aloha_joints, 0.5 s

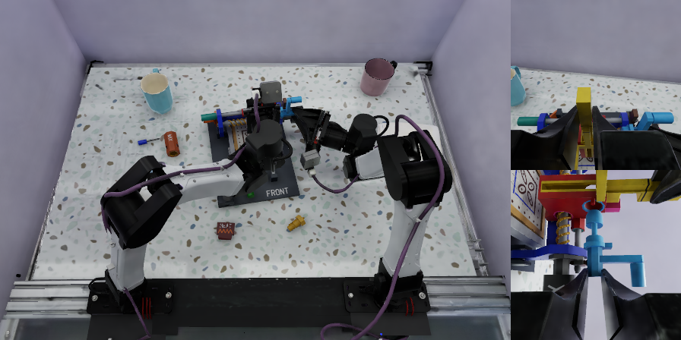R joints 9 117 47 71 -60 -90, 441 -97 142, 35 94 0, -1 0 100, 18. L joints -54 111 70 46 -62 4, 419 3 228, 99 16 4, 16 -99 1, 14. Camera -168 10 949, 48 0 -88, -1 -100 0
[-0.935, 1.932, 1.229, 0.797, -1.087, 0.075, 0.16, 0.162, 2.045, 0.816, 1.239, -1.054, -1.575, 0.20]

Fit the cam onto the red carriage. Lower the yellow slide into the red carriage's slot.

[-0.919, 1.984, 1.186, 0.887, -1.063, 0.071, 0.00, 0.162, 2.045, 0.816, 1.239, -1.054, -1.575, 0.00]
